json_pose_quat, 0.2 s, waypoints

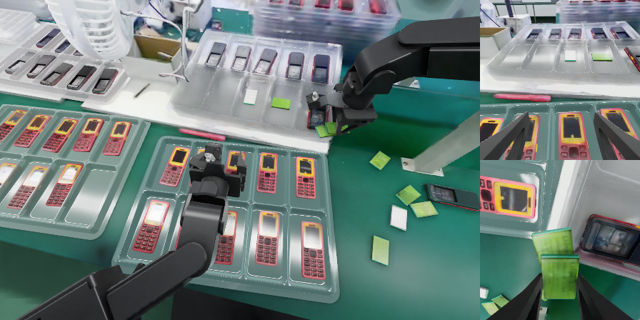R 560 -225 109, 2 -2 -100, 100 1 2, 35. L 475 60 110, 95 -16 -26, -16 -99 -1, 69. Base. Camera 217 26 529, 50 0 -86, 0 -100 0
{"right": {"position": [0.560, -0.225, 0.109], "rotation": [0.014, 0.702, 0.712, 0.003], "gripper": 0.035}, "left": {"position": [0.475, 0.060, 0.110], "rotation": [0.047, 0.791, -0.067, 0.606], "gripper": 0.069}, "base": [0.000, 0.000, 0.000]}

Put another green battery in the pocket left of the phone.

{"right": {"position": [0.594, -0.188, 0.118], "rotation": [0.033, 0.736, 0.676, 0.013], "gripper": 0.000}, "left": {"rotation": [0.048, 0.791, -0.066, 0.606], "gripper": 0.070}}
